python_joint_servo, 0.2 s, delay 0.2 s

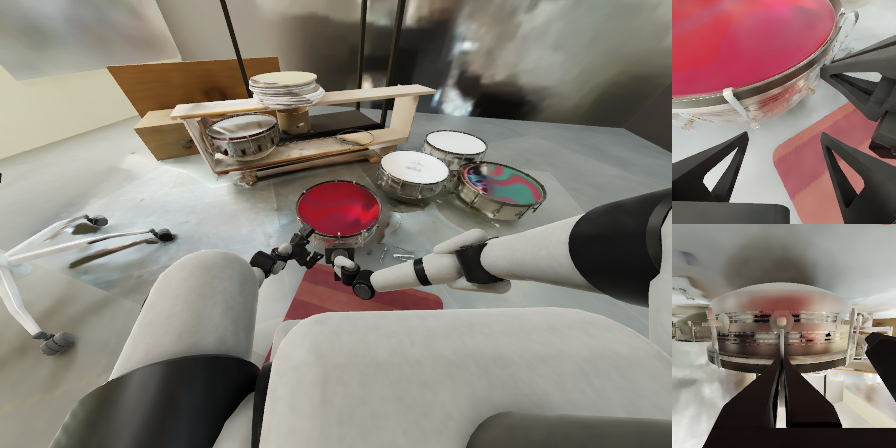R joints -36 9 -97 -70 -116 33 -64, 516 51 151, 92 0 -38, 0 100 1, 4. L joints 12 39 -9 -111 5 23 -38, 507 149 128, 51 -60 -62, -76 -65 0, 89. Torso joints 20. Base. Camera 64 64 739, 69 0 -73, -2 -100 -1
right.servo_j([-0.628, 0.163, -1.701, -1.220, -2.028, 0.572, -1.122])
right.gripper.move(0.004)
left.servo_j([0.210, 0.673, -0.151, -1.936, 0.094, 0.393, -0.667])
left.gripper.move(0.089)
torso.move(0.020)
base.move(0.000, 0.000, 0.000)

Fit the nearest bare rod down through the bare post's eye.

right.servo_j([-0.616, 0.158, -1.704, -1.195, -2.028, 0.577, -1.113])
right.gripper.move(0.000)
